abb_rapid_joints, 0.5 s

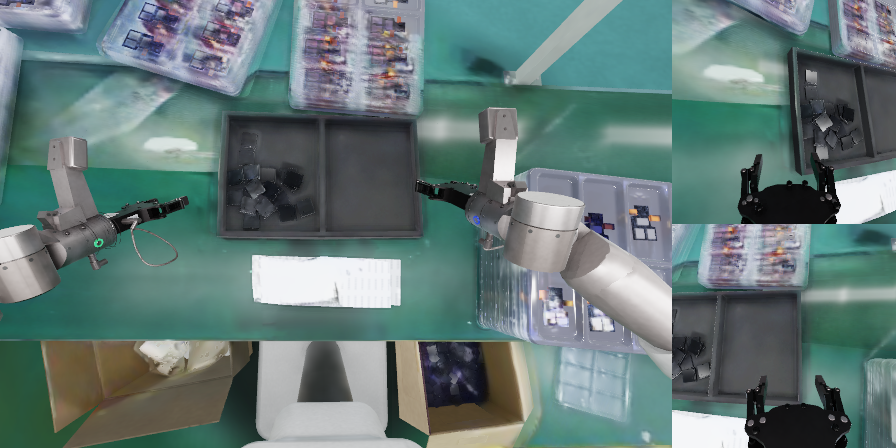R joints 73 64 -82 -113 131 32 -57, 464 -209 179, 47 15 -87, 4 -99 -14, 68. L joints -28 85 49 -111 -116 33 19, 428 331 129, 51 -30 -81, 0 -94 34, 69. Camera 289 16 751, 16 -4 -99, 1 -100 5
T_ROB_R: MoveAbsJ [72.7,63.5,-82.4,-113.3,130.6,32.1,-56.6], vmax, fine, tool0;
T_ROB_R: g_MoveTo 67.6;
T_ROB_L: MoveAbsJ [-28.4,85.1,48.9,-110.9,-115.5,33.0,19.0], vmax, fine, tool0;
T_ROB_L: g_MoveTo 69.5;

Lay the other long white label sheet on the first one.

Stop;
